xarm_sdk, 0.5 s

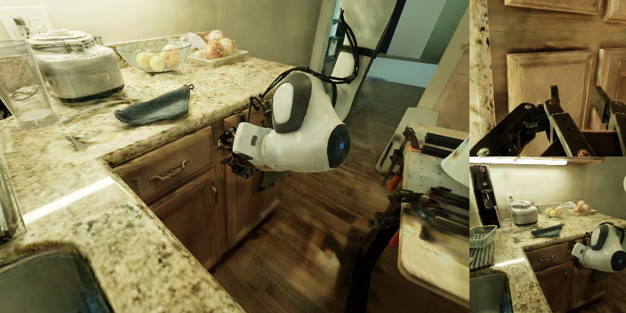R 584 266 -100, 85 -20 -49, -49 7 -87, 40. Camera 276 675 261, 44 -68 -59, -84 -54 0
arm.set_servo_cartesian([584.5, 265.9, -100.1, -119.5, -2.0, -102.1])
arm.set_gripper_position(390)

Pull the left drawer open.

arm.set_servo_cartesian([618.1, 376.1, -110.5, -114.6, 3.4, -94.5])
arm.set_gripper_position(388)
